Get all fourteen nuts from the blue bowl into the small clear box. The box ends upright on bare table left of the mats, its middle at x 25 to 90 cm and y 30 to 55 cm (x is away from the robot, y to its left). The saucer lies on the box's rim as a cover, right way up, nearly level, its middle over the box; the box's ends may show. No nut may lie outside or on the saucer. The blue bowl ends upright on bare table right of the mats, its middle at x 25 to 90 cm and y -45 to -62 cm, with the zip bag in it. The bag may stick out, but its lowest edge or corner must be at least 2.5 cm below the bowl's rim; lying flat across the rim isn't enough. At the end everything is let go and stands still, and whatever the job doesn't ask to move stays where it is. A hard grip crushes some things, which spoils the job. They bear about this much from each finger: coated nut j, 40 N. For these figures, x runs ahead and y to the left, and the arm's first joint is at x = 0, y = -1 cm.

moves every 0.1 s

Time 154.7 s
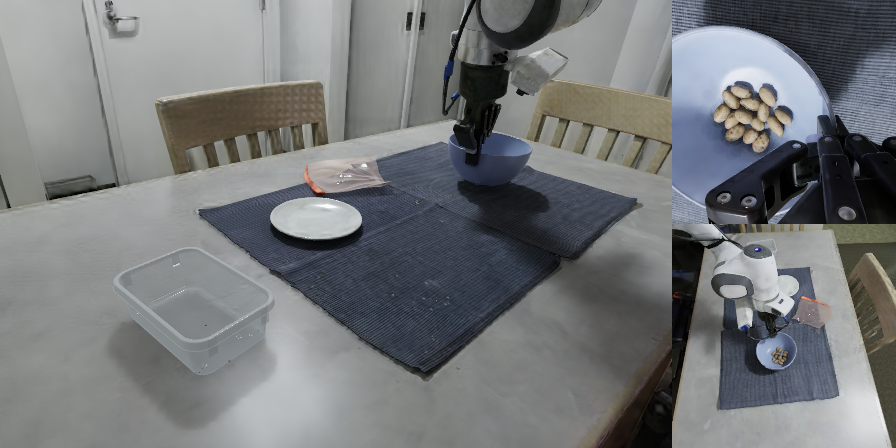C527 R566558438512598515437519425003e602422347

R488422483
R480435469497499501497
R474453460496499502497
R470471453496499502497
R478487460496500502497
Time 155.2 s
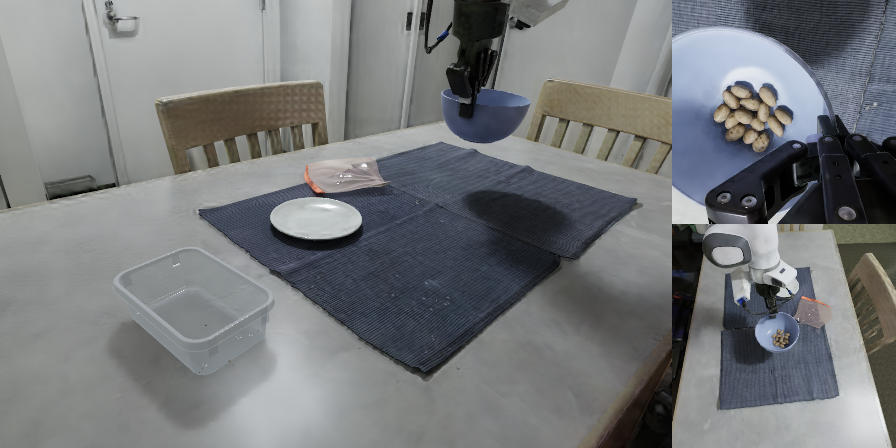C527 R557538432511598515438518424003e606414337

R478494458496501502497
R477496457496501502497
R473496453496501502497
R479495460496501502497
R478493459496501502497
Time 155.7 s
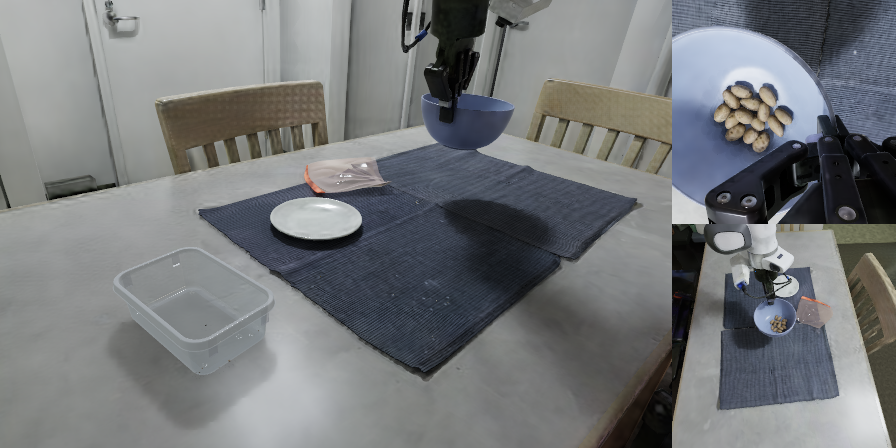C527 R547539422509599512438515423003e605413334

R477493458496502502497
R473493454496502502497
R480494460497501501497
R479494458497501501497
R478494457497501502497
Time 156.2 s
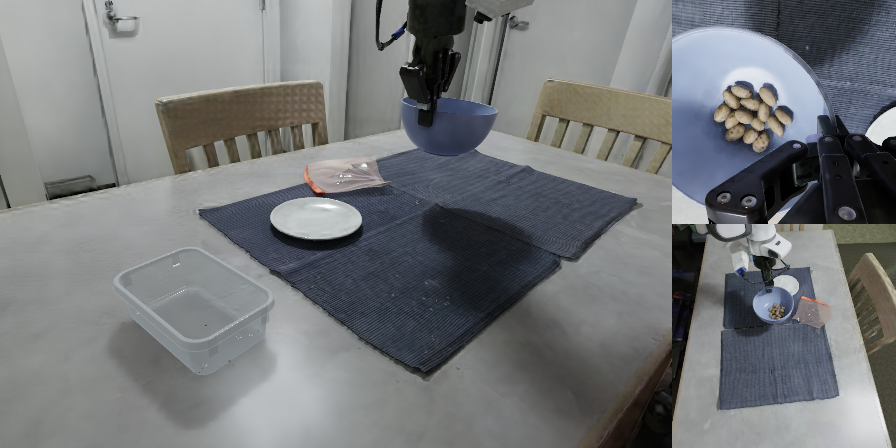C527 R537538412507599510438512423003e603412331

R475494454496501502497
R481494461497501501497
R481494460497502501497
R479494459496502501497
R475494455496502502497
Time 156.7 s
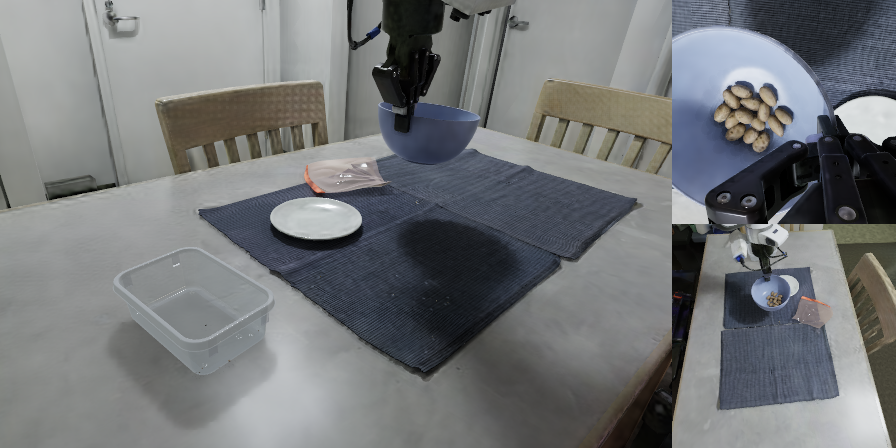C527 R526538401506600508437509423003e601412329

R481493462497501501497
R479493462497501501497
R478493461496501501497
R474493457496501502497
R479493465496501501497
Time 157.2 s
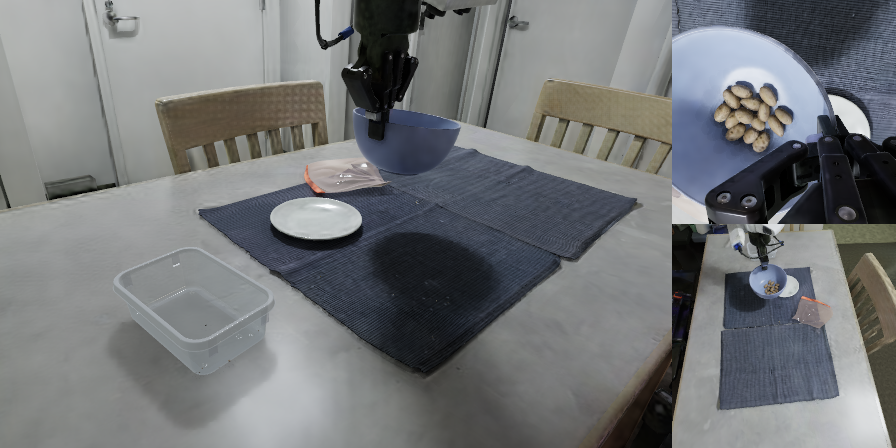C527 R517537390503600505437506423003e599412327

R477493465497501501497
R475493464496502501497
R471494460496502501497
R477495467496501501497
R475497466496501501497
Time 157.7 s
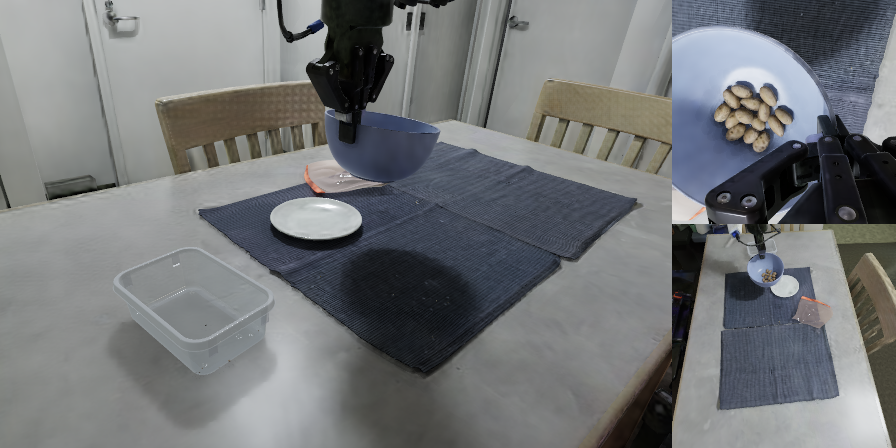C527 R507536379501600504437504423003e597412325

R473498465496501500497
R468499462496501500497
R474500468496501500497
R472500467496501501497
R471500466496501501497
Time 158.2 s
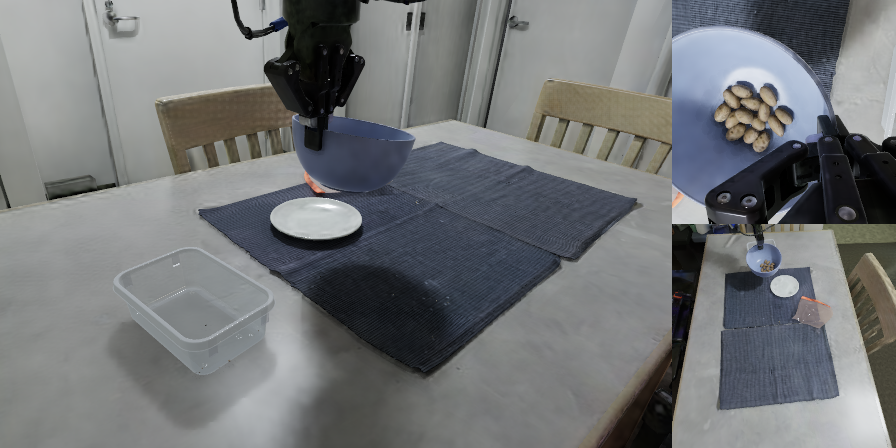C527 R497535369499600502437501422003e594413323

R468499462495501501497
R474499468496501500497
R473499466496501500497
R471499465496502500497
R468499461495502500497
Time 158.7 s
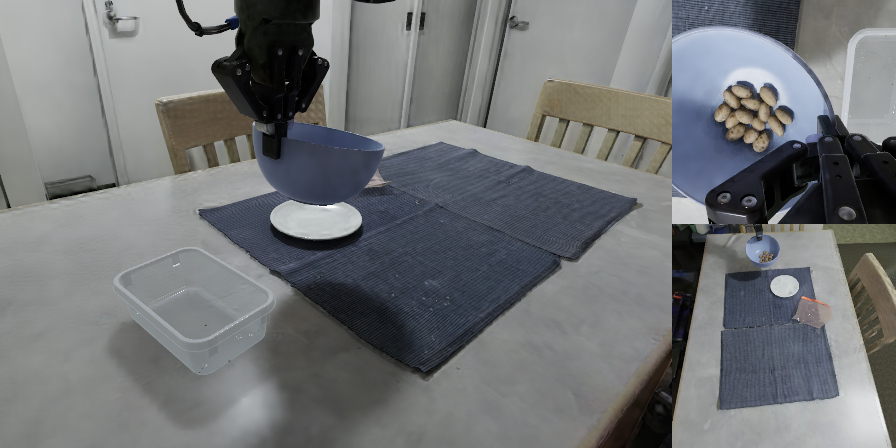C527 R487535359497600500437498423003e590415323

R474499468496501500497
R473500467496501500497
R472500466496501500497
R468499461495501500497
R474499467496501500497
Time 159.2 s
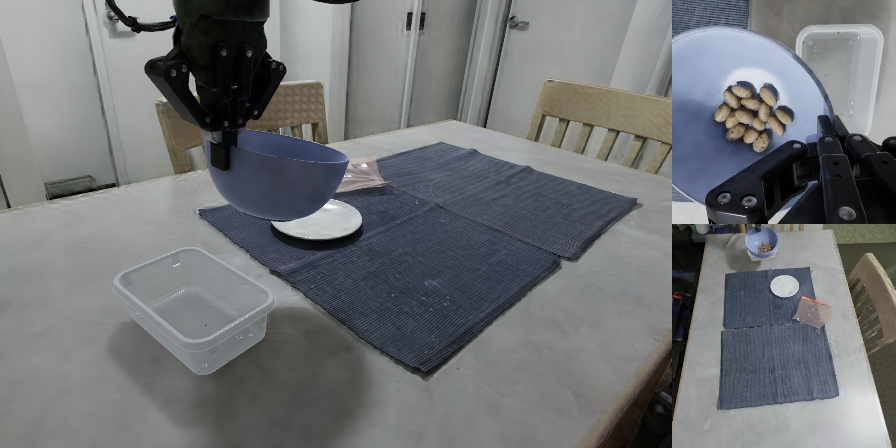C527 R477534348495600497437495423003e585418322

R473499466496501500497
R471500465496501500497
R467499461495501500497
R474500467496501500497
R473500466496500500497
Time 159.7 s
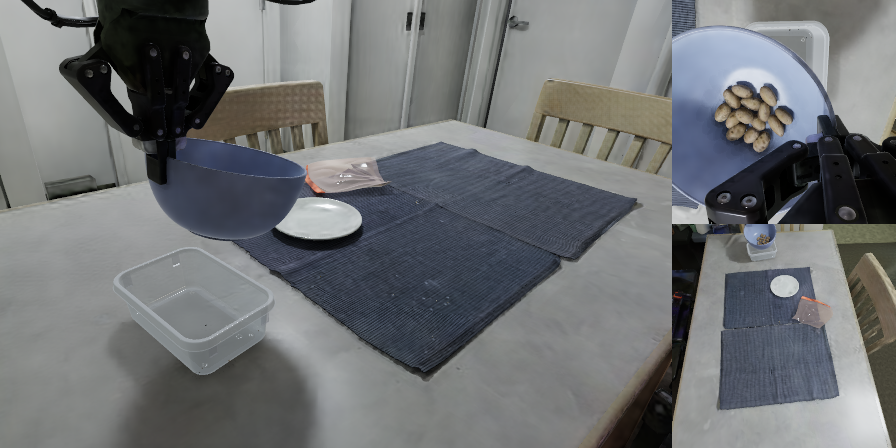C527 R467534338493600495437492423003e580422321

R471500465495500500497
R467499461495501500497
R474499468496501500497
R473500465494501501497
R474501465492500503497
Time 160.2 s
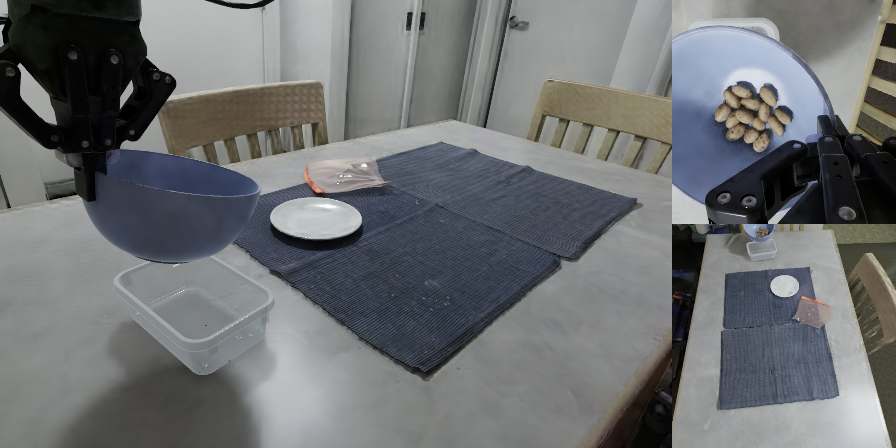C527 R457534328491599492437488423003e575426320

R474501465491500503497
R477501470493500503497
R478501473492500504497
R480501475492500505497
R482501477492500506497
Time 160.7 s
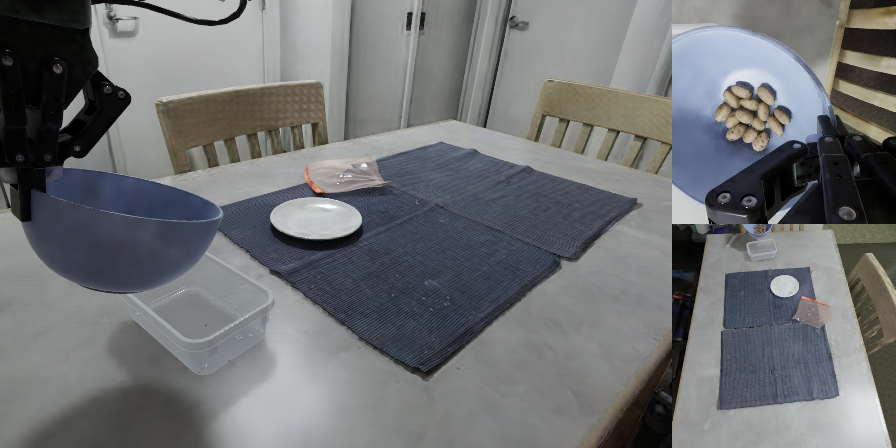C527 R450534320487598484437480425003e571429320

R484501479493500506497
R487501482493499506497
R488500483493498505497
R489500485494498505497
R489500486494498505497
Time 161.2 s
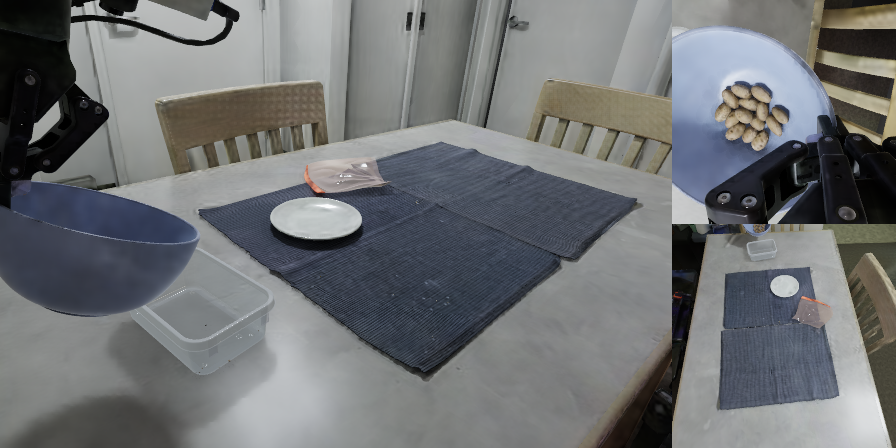C527 R447535316483596479437473427003e570431321

R490500486494498505497
R492500488495498504497
R493499490496498504497
R495499492497498503497
R495498492497498503497
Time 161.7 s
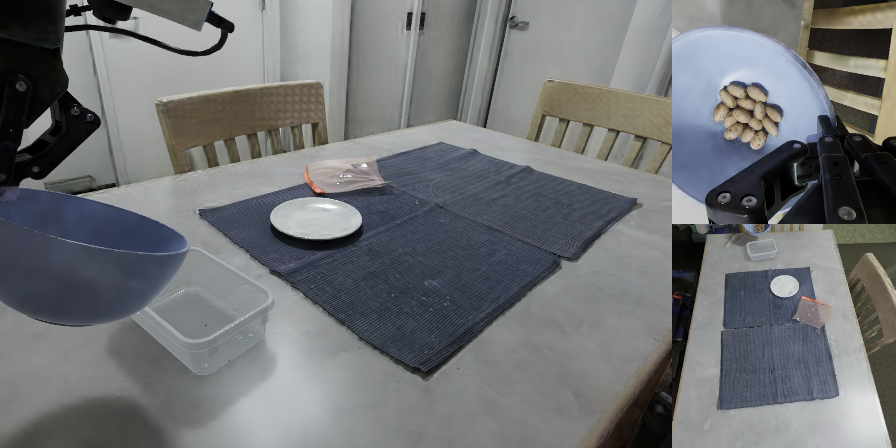C527 R446535315481596477437470428003e570431321

R496498492497498503497
R496498492497498503497
R497499494498498502497
R499500496
R500501498
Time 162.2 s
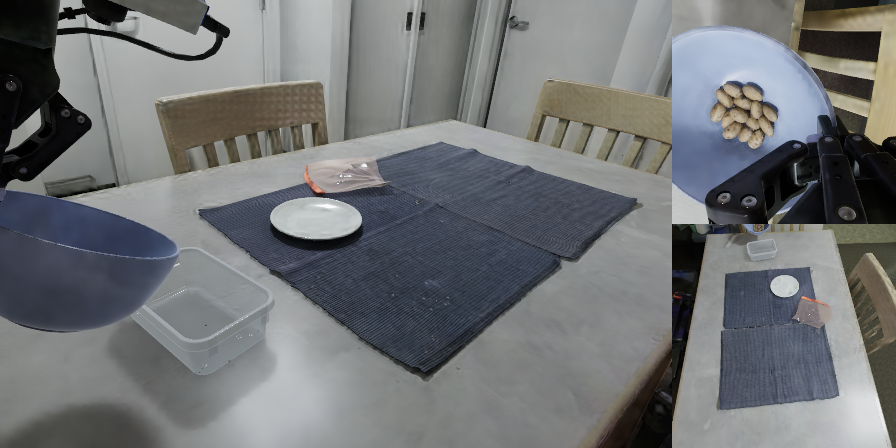C527 R445535313480595475439467428003e570432322

hold
hold
hold
hold
R504496503494500505497
R507493507488500510497
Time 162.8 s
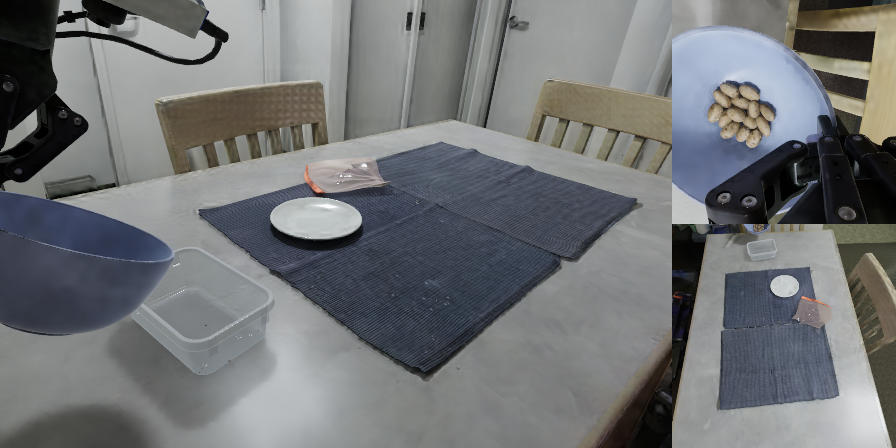C527 R444534312477593471440463429003e571431323

R512491513484500514497
R519491518482500515497
R523490519482500515497
R524490516482500516497
R524491514482500516497
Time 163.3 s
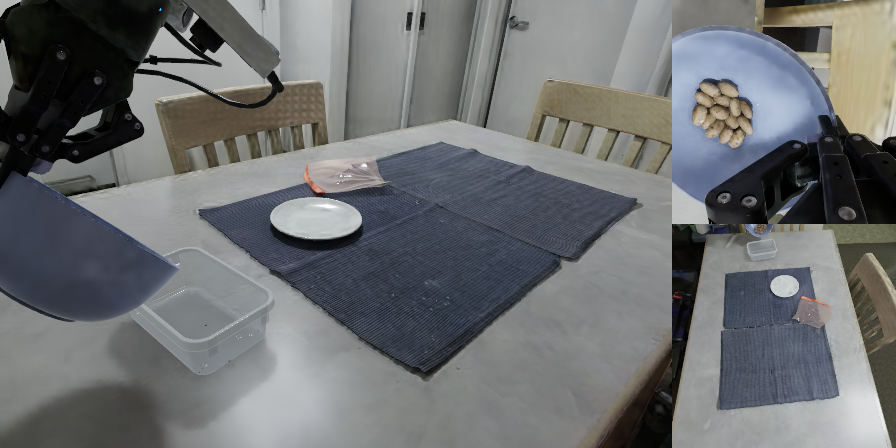C527 R448530320458576450451435443003e580430338

R523493512482500516497
R522495513481500516497
R521496514481499516497
R520497515480499517497
R520497514479499517497
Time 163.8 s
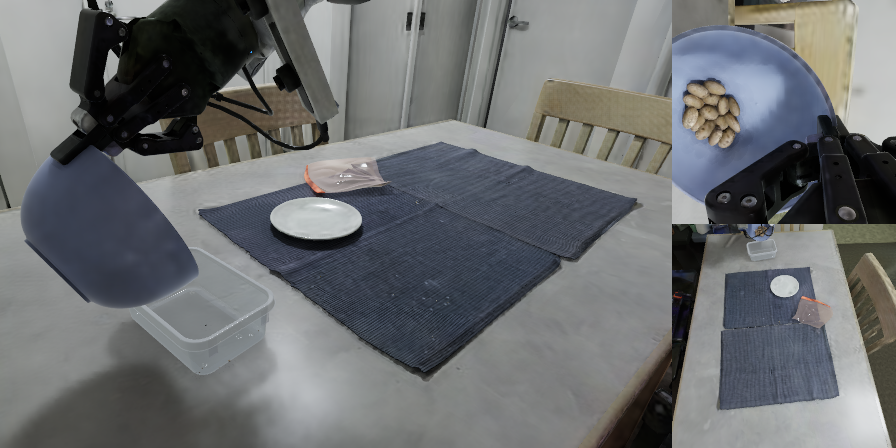C527 R455527329443552436466414461003e593436355

R520496511480498516497
R519495508481497515497
R516495505483497513497
R515494503484497512497
R514494502484497511497
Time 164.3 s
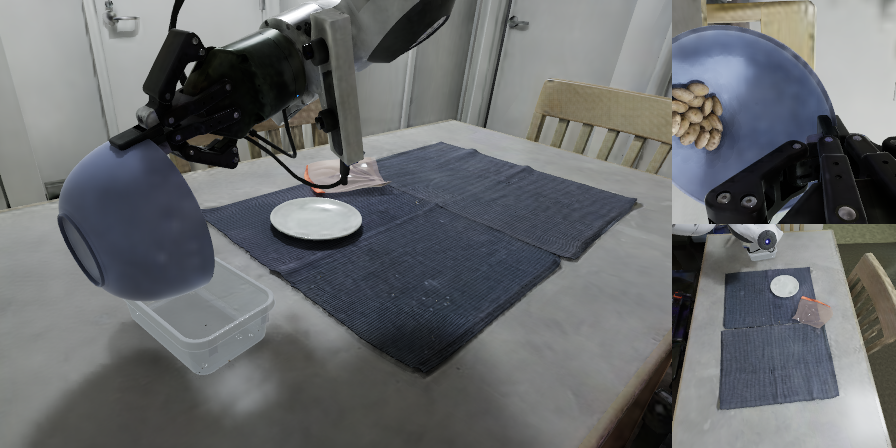C527 R461527336436528428482404479003e604448369

R514494503484497511497
R514494505484497512497
R513494507484497512497
R513495508484497512497
R512496508484497512497
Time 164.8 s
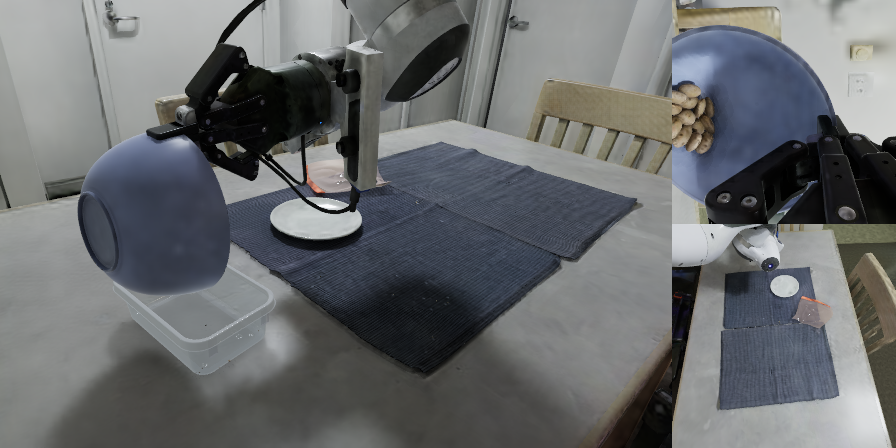C527 R467526341434507425495400494003e610459375

R512498507485497512497
R511501506486497511497
R510502504488497509497
R507503500491497506497
R507502498493496505497
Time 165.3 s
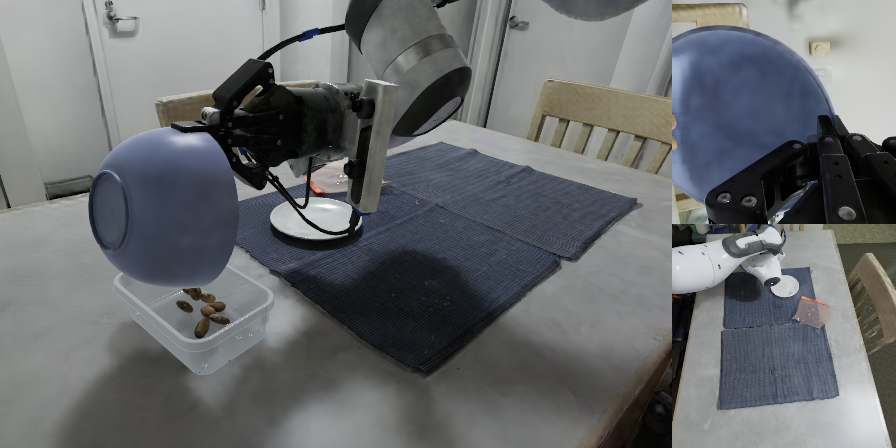C527 R469526345433490426507401508003e614470379

R508502497493496505497
R509502498493496505497
R510503499493496505497
R510504498494496504497
R508503496495496503497
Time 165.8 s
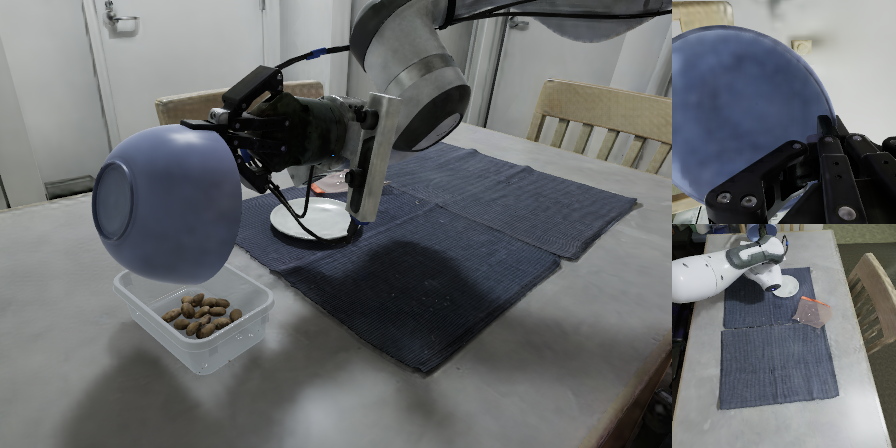C527 R471525347434482427512402513003e616475380

R507503493497495502497
R506503491498495501497
R506503491499495501497
R506503490499495500497
R504504492499495500497
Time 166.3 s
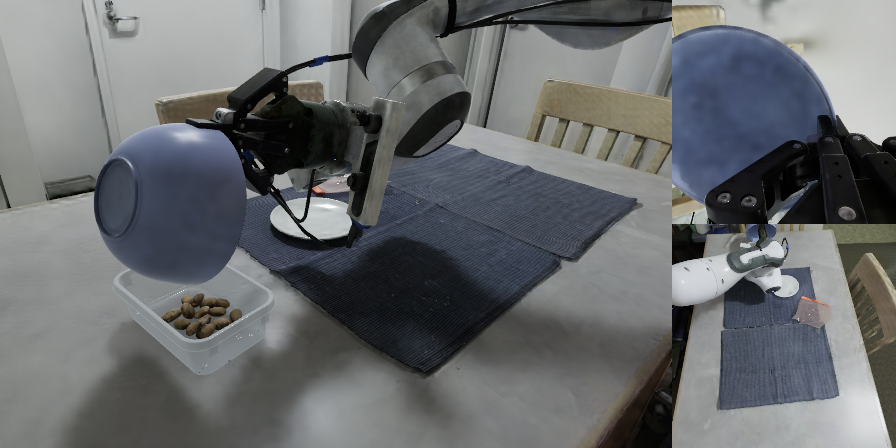C527 R472525347435478427514402516003e616476380

R502505493500496499497
R500504495
R499502497
hold
hold
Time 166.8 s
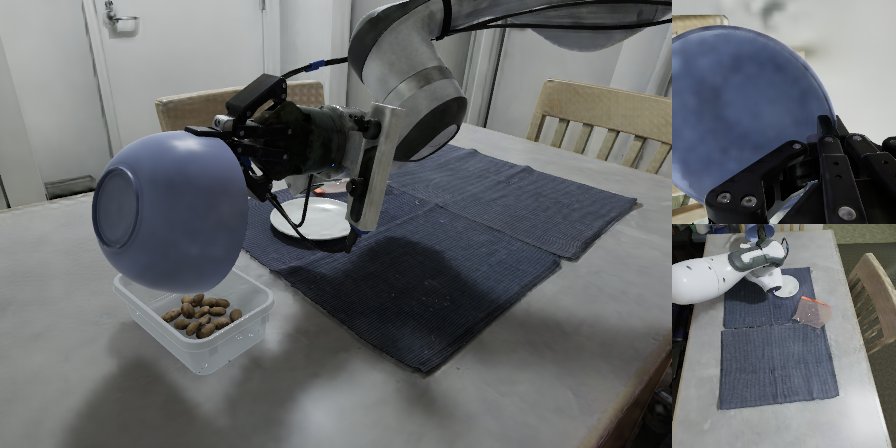C527 R472526345437479425514402516003e614477379

hold
hold
hold
hold
hold
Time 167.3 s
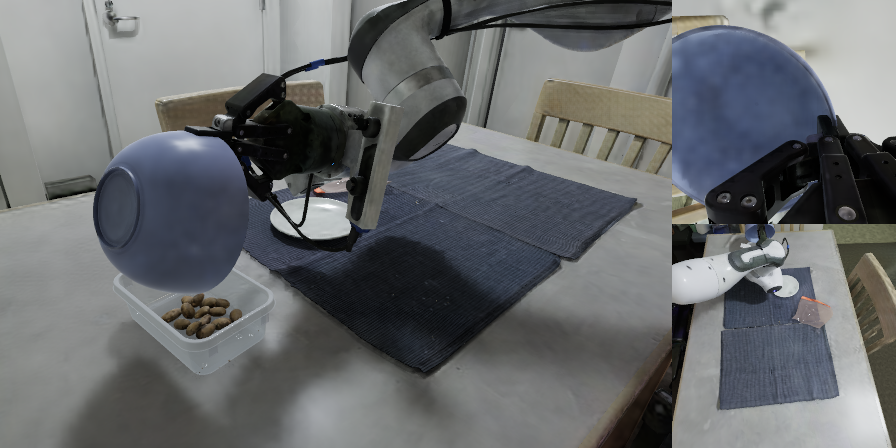C527 R472526346437479425513402517003e614476379

R498491496507500495497
R495483492513500490497
R497478494519500484497
R501477494524500481497
R514484503526500478497
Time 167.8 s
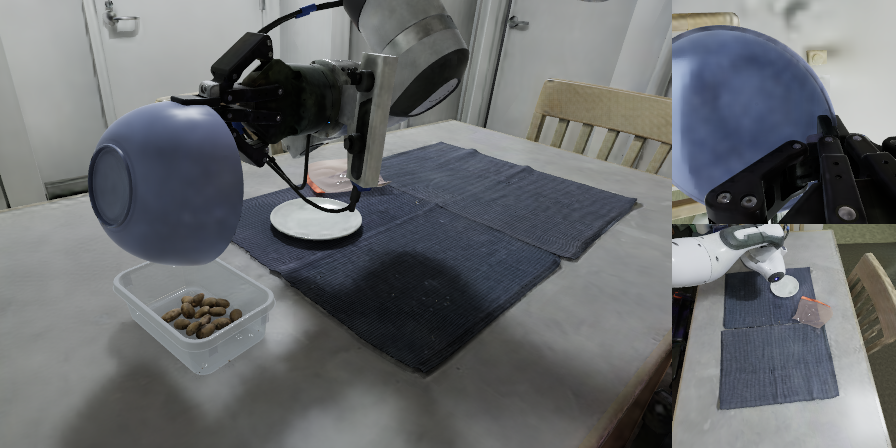C527 R470519346437495423503400504003e614463377

R526491513527500478497
R537499523526501478497
R543504530525502479497
R538509525520503483497
R538512526518503485497
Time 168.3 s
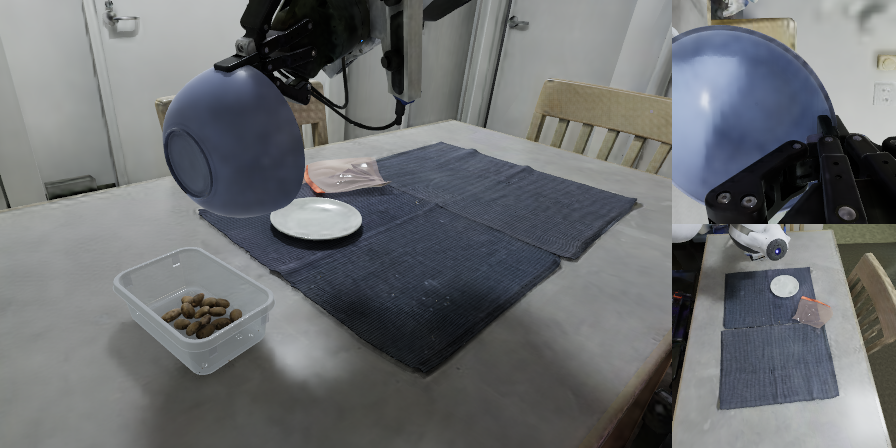C527 R479514355440529425482404477003e617439367

R539514526517503486497
R540514529516502486497
R542513532516502487497
R544512533515501487497
R545512532514501487497
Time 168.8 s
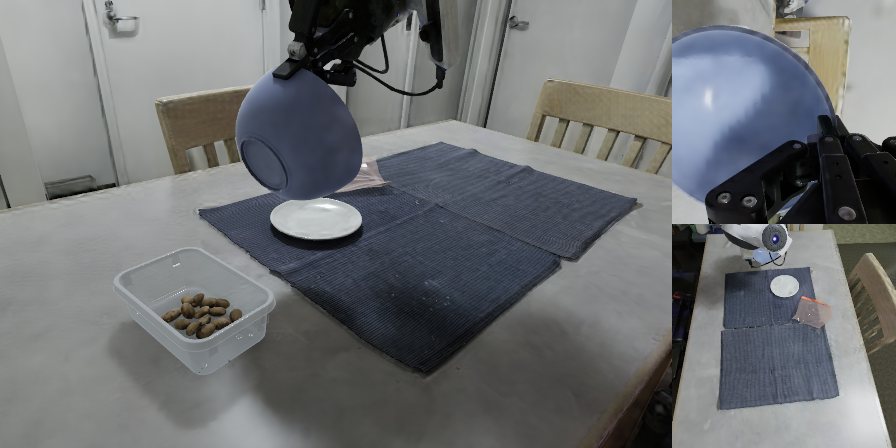C527 R491517367445551433468414461003e619428359

R536510523511501490497
R536510523511501491497
R537510524511500490497
R540511528512500489497
R534509522510501491497
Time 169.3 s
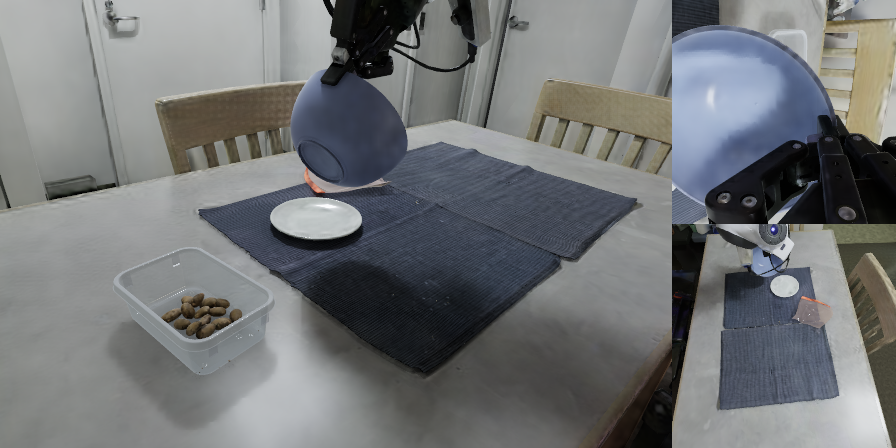C527 R503520378452565441458424450003e620422353

R533508524510501492497
R535509525510500491497
R539511529511500490497
R532510522508500492497
R531509524508501493497
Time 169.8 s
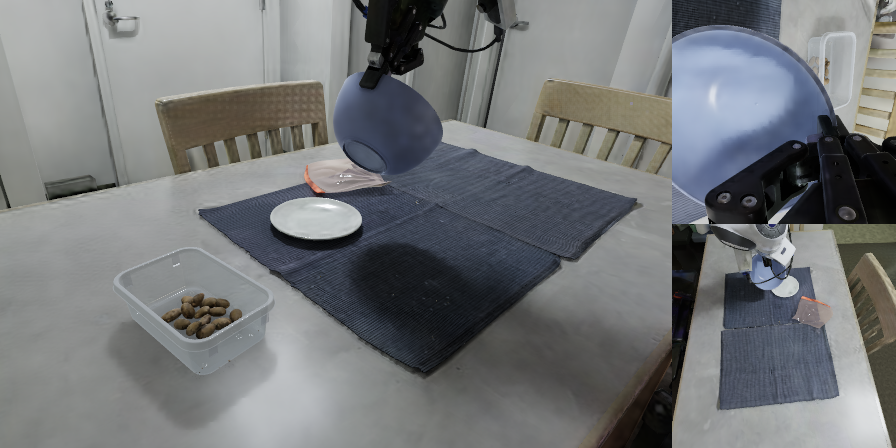C527 R514522388459577450451436441003e621418349

R532510525509500493497
R535512529510500492497
R528510523508500494497
R528510524508500494497
R529511526508500494497
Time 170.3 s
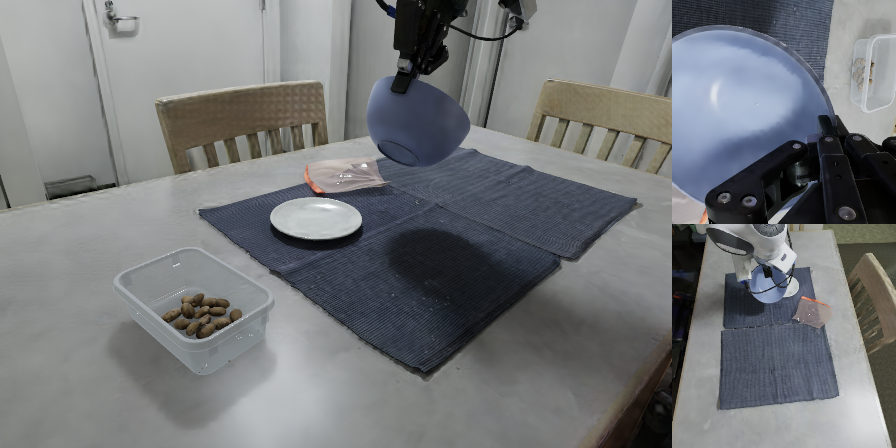C527 R525525398467585459446447435003e621416347

R532513530509500493497
R525511525507500495497
R524512526508500495497
R524512527508500494497
R527514532510500494497
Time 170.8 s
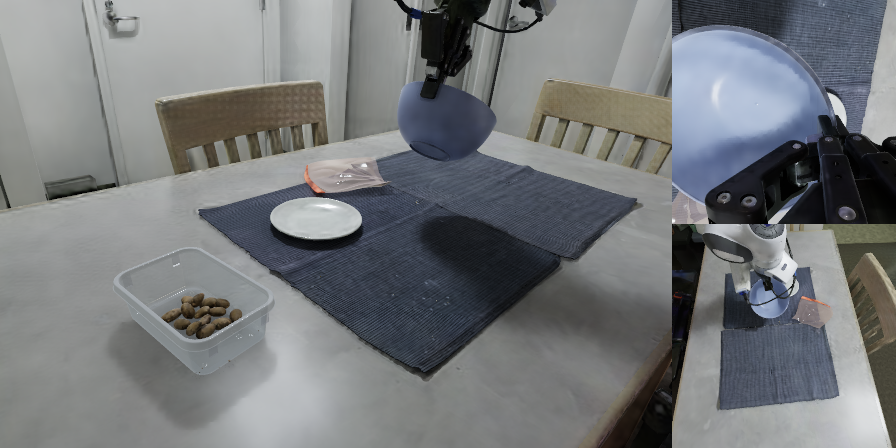C527 R537528409475591467441458431003e622416346

R520512526508500495497
R520513527509500495497
R522514529510500495497
R525515533511500494497
R519514527509500496497
